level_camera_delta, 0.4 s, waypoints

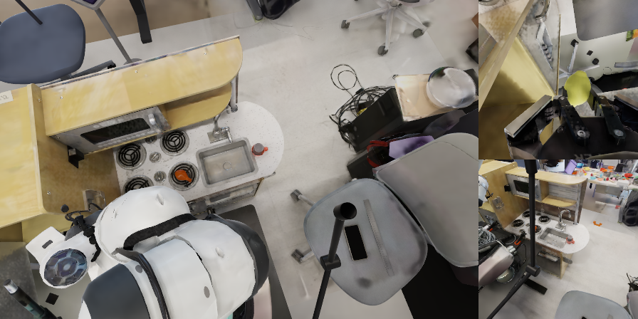R -519 799 -54, -54 84 1, 5 5 -100, 35. Camera 1070, 0 96 29, 100 0 0

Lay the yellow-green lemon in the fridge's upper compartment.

R435531490501507521485
